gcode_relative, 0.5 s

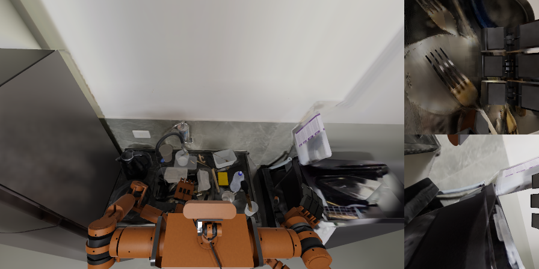R 245 -483 315, 79 -1 -61, 0 100 -3, 114, tips -129 -30 147, -227 -163 110, -205 -195 107, -176 -221 96. L 377 98 9, -19 6 -98, 80 59 -12, 19, tips -135 65 123, -117 89 116, -92 113 116, -68 137 106. Camera -120 35 1258, 68 -2 -74, 0 -100 3

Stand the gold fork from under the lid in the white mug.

T2 G91 G1 X1.5 Y-3.7 Z-2.4 A0.3 B-0.2 C-0.1 S9.0
T2 M100 (thumb) -0.2 1.9 -2.0
T2 M100 (index) 0.5 -1.1 -3.3
T2 M100 (middle) 9.0 -9.5 -3.3
T2 M100 (ring) 8.7 -10.0 -4.5
